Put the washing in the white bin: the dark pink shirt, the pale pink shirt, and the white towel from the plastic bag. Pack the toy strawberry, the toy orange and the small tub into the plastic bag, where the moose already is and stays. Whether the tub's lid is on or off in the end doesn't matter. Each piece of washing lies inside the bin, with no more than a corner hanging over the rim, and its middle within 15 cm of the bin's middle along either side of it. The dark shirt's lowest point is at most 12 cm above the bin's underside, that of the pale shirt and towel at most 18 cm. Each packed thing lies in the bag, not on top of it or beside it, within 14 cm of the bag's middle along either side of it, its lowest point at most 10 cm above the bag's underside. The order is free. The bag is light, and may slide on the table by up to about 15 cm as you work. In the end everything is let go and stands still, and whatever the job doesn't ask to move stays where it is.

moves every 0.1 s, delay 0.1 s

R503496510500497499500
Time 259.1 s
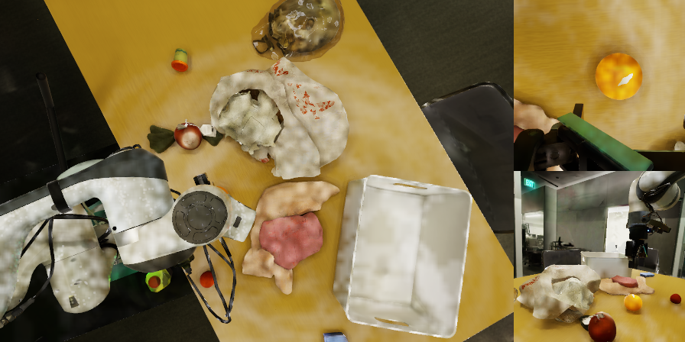C586 R476678243490600502465495594087e372586204

R506491521501494498500
R512483539502489496500
R517476554502486495500
R522471566503482494494
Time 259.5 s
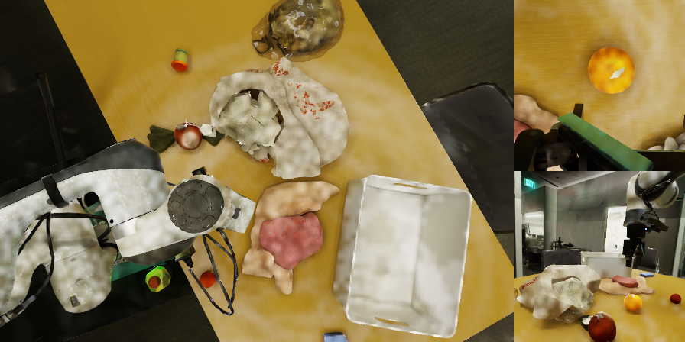C586 R477676248493600502460496592087e373586204

R525469573503480494494
R527469576503479494493
R528469577503479495500
R528470577503479495495
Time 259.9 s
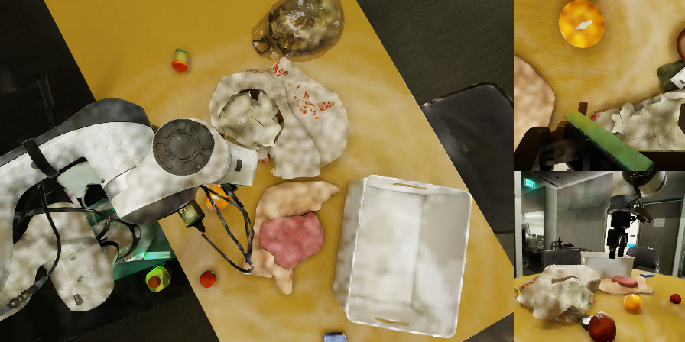C586 R483666271501600503442498581078e381583207

R528471577503479495500
R527481571503480496500
R525491564503482496500
R521504545502487498500
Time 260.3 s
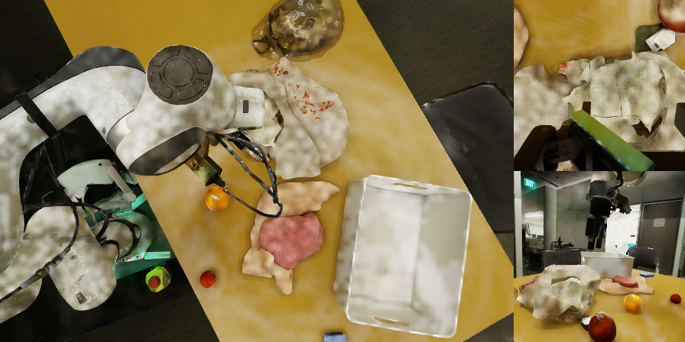C586 R489659291506600507427500569075e391582212

R516513528501492499500
R511510514500495500500
R508505507
R506498504
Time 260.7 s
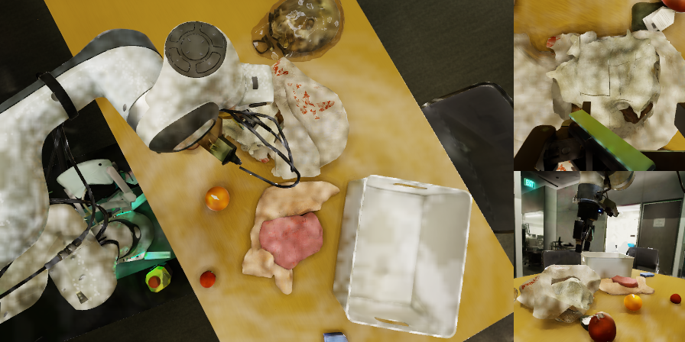C586 R492663297506600508424499565075e396581216

R505495503
R504495503
R504495503
R503497502
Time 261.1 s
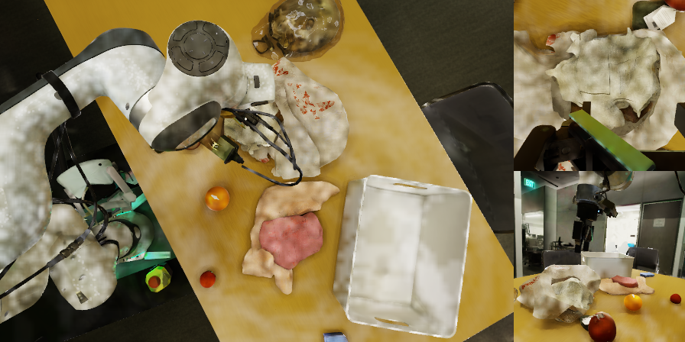C586 R493663298506600508423500564075e397581216

R502498501
hold
hold
hold
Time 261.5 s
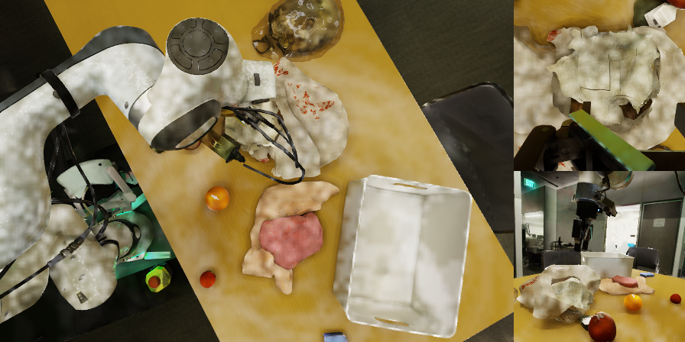C586 R493662298506599508422500563075e397581217

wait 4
R508508503
R516515507
R523532511
R528546515500501500500
R523557514
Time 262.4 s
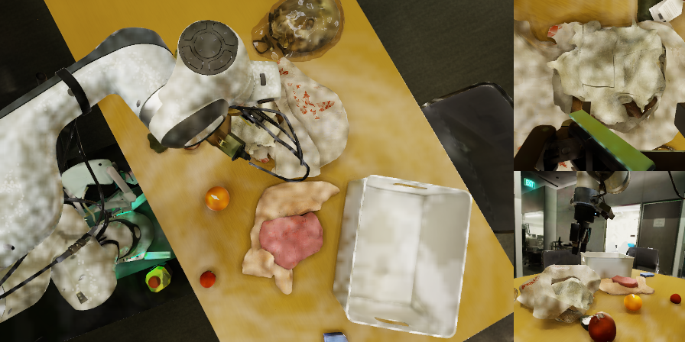C586 R496667300506599508423500563075e401581219

R517563511
R510559508
R504554504
R501540502
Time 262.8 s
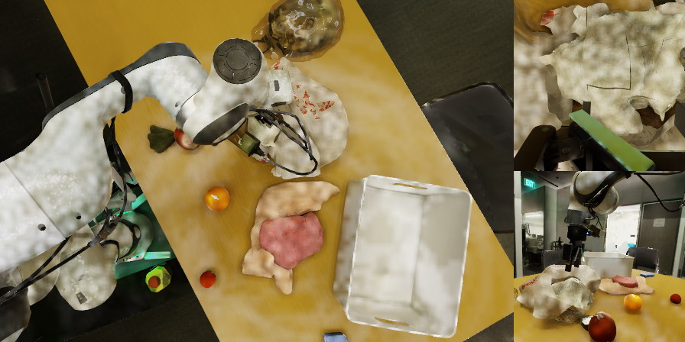C586 R502686304505600508422499563075e411583225

R499529500
R499516499
R498508498
R498503497500502498460
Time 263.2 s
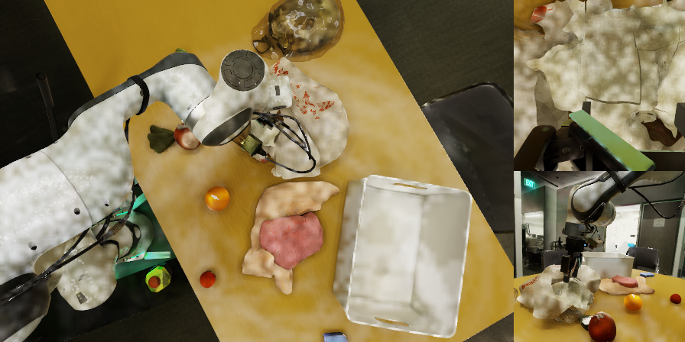C586 R503693305505600508422499563075e415584227

R497501497500502498460
R497501496500502498460
R496501496500502499460
R496501496500502499460
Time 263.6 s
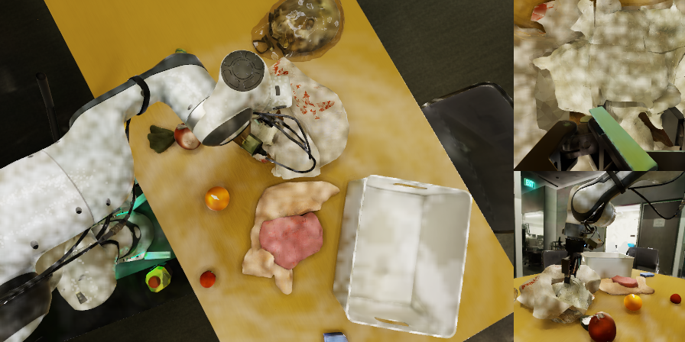C586 R503694305506599509422499563046e415584227

R496500496500502499460
R495501496499502500467
R494504498499501501473
R496503499499500501473
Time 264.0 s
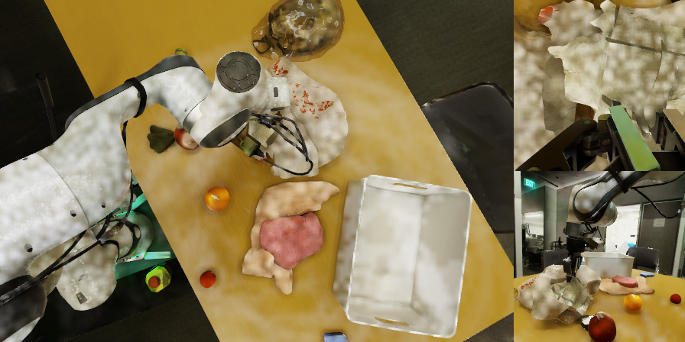C586 R502693304507599508423500564026e414584227

R499502500500500500473
hold
hold
hold
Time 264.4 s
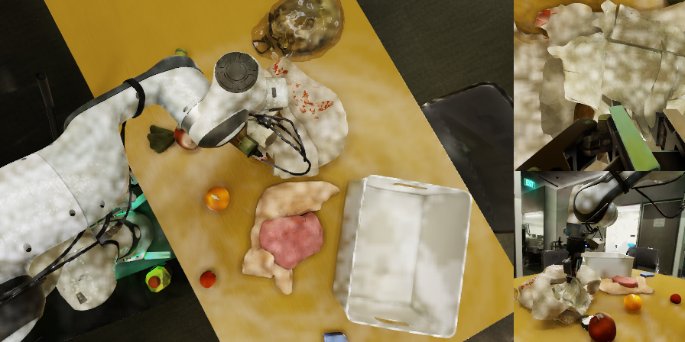C586 R502693304507599508423500564026e414584227

hold
hold
hold
hold
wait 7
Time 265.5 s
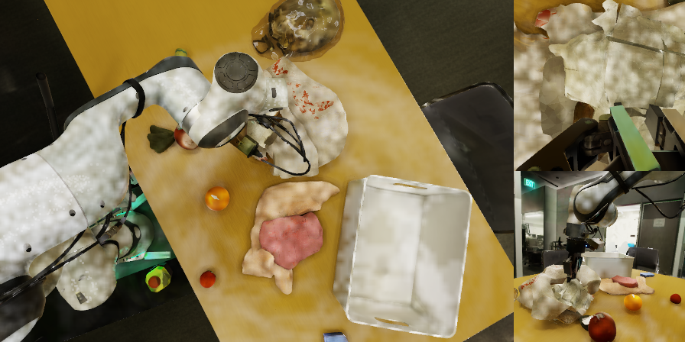C586 R502693304507599508423500564025e413584227

hold
hold
hold
hold
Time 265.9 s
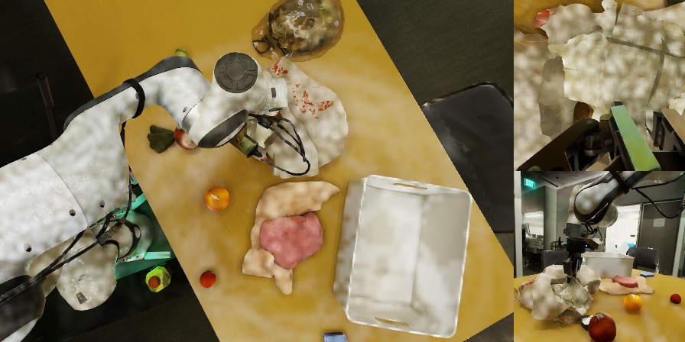C586 R502694304507599508423500564024e413584227

hold
hold
hold
hold
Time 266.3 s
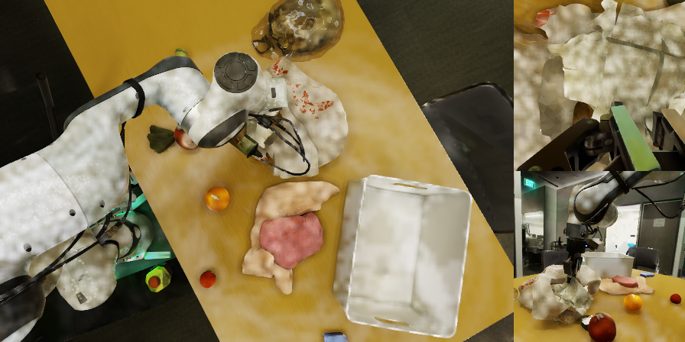C586 R502694304507599508423500564023e413584227

hold
R501500499500500500478
R502500500500500500480
R501500500500500500480
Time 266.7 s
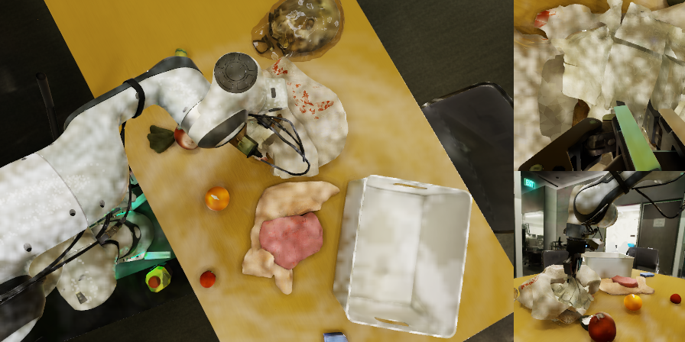C586 R502694304507599508423500564020e413584227

R501500500500500500480
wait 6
R501485501
R501471501
R500446501
R499423500
